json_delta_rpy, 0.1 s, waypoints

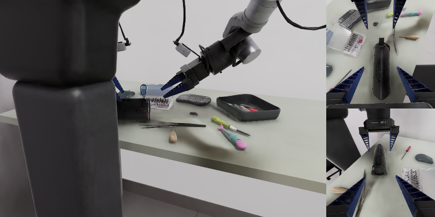R 282 -97 94, -41 77 -49, 88 48 1, 89. L 215 28 88, 30 -54 -79, -88 -48 -1, 99. Camera -441 -407 300, 87 38 -32, 40 -92 0

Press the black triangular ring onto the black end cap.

{"done": true}
